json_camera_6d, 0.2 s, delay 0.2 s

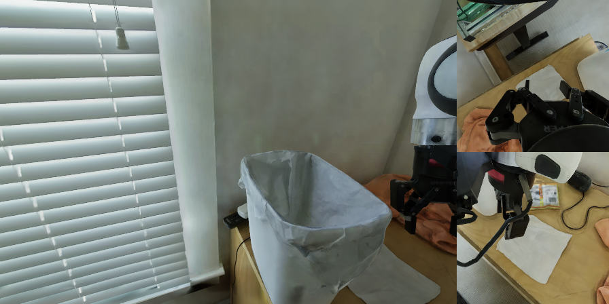R 393 153 380, 3 99 14, -97 0 25, 69. Camera 506, -1 -92 -39
{"arm": {"position": [0.393, 0.153, 0.380], "rotation": [-0.248, 0.142, -0.958, -0.968, -0.004, 0.250], "gripper": 0.069}}

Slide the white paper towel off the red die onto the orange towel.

{"arm": {"position": [0.419, 0.175, 0.428], "rotation": [-0.411, 0.109, -0.905, -0.910, -0.105, 0.401], "gripper": 0.060}}
